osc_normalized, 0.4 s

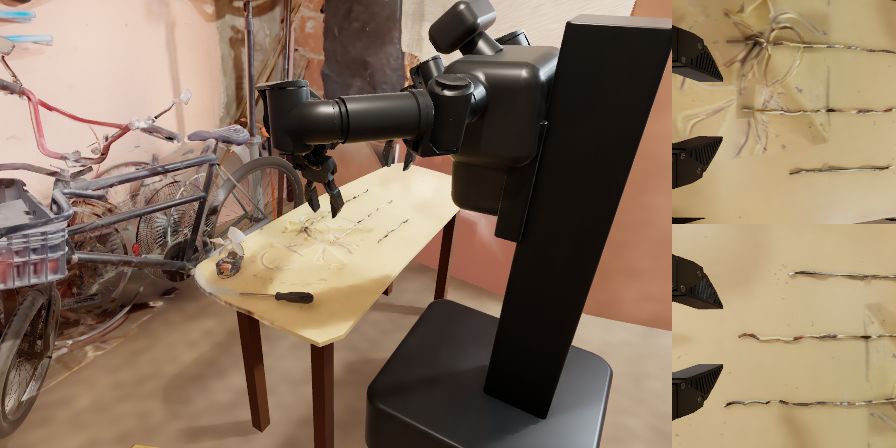R 353 -285 108, 0 21 -98, 100 0 0, 59. L 354 145 125, -1 -20 -98, -100 0 1, 59. Camera -331 1094 765, 49 -71 -50, -83 -56 0

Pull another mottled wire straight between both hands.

[0.004, 0.001, 0.003, 0.002, -0.002, -0.003, -0.11, 0.010, 0.005, -0.001, 0.000, -0.006, 0.007, -0.11]
